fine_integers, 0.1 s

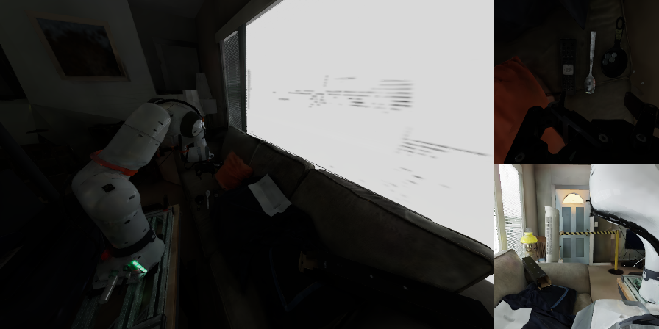R 306 556 142, 3 4 -100, -99 12 -3, 88. Camera 270 -455 794, 31 82 -48, 93 -36 0
30591,55618,14189,-20520,23170,119,8820

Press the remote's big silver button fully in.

done
